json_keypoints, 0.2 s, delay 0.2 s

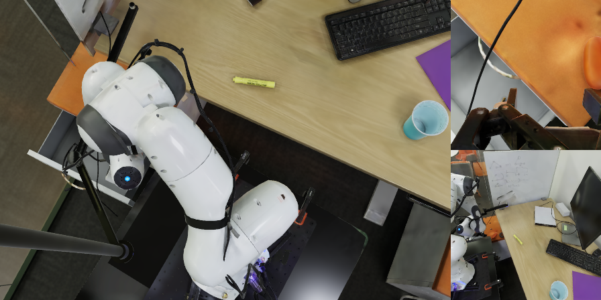R 459 -116 609, 42 -36 -83, -65 -76 0, 78. Camera -2 66 2156, 11 -19 -98, -87 -49 0
{"arm": {"points": [407.8, -73.4, 708.5, 490.3, -78.9, 608.8, 427.0, -153.5, 608.5]}}

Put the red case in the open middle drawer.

{"arm": {"points": [394.7, -122.0, 717.1, 466.1, -132.0, 610.5, 397.2, -194.6, 610.9]}}
